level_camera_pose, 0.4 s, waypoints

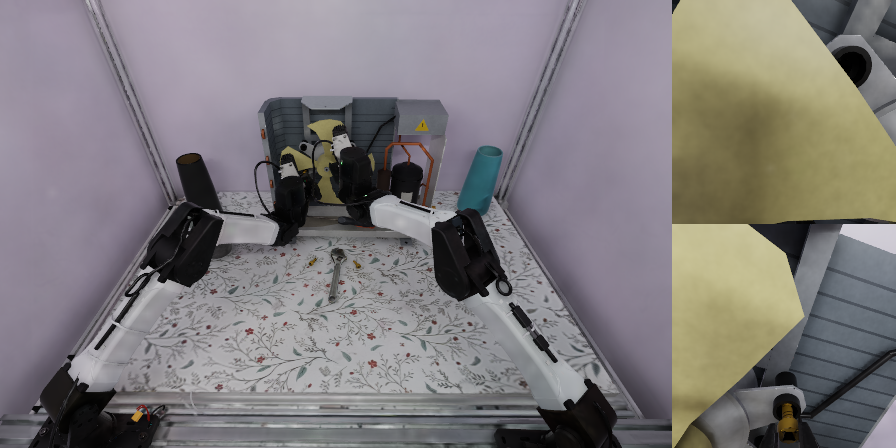R 38 417 803, 5 -5 100, 95 -32 -6, 13. L -97 501 815, 7 -4 100, 94 -34 -8, 13. Camera 661, -1 64 77, 100 1 0
R509604451505495600595468494013 L476625454507496600594466492013

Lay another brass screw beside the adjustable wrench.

R510604447506496600594468493008 L475625450504500600594468496009
